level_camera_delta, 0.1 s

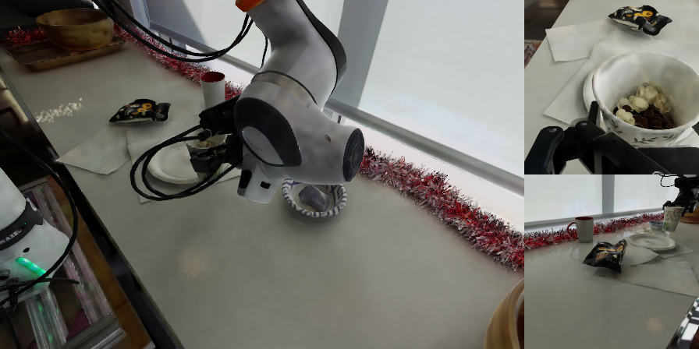R -109 362 478, -68 43 60, 66 -1 75, 83. Camera 494, 2 68 74, 100 -3 0

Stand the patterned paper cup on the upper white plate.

R470499549496513498499
